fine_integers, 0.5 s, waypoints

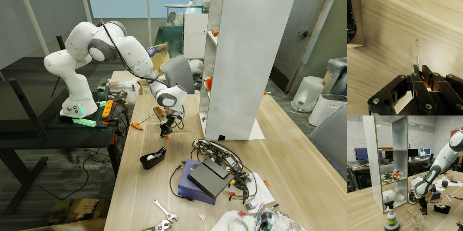R 498 -97 46, -34 -15 -93, -43 90 1, 10. Camera 579 -1000 872, -1 80 -59, 100 1 0
49756,-9717,4553,6201,-27016,971,1022

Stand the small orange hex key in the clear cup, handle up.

43163,-5082,19964,14649,-24309,2256,42
